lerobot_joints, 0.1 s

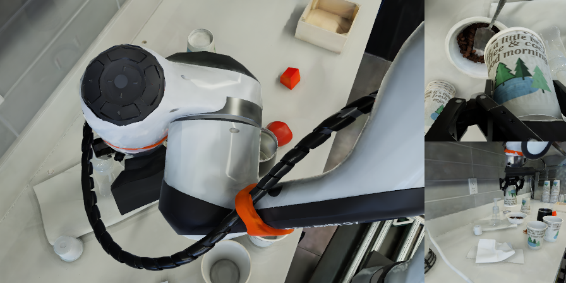R joints 27 -13 -13 -139 -28 139 64, 514 78 218, 30 -20 -93, 53 85 -1, 69. Camera 242 255 789, 27 -38 -88, -81 -58 0
{"j1.pos": 27.1, "j2.pos": -12.8, "j3.pos": -13.4, "j4.pos": -139.3, "j5.pos": -28.1, "j6.pos": 138.7, "j7.pos": 63.9, "grip.pos": 78}

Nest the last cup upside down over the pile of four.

{"j1.pos": 25.9, "j2.pos": -14.6, "j3.pos": -16.9, "j4.pos": -140.7, "j5.pos": -28.1, "j6.pos": 141.6, "j7.pos": 56.8, "grip.pos": 77}
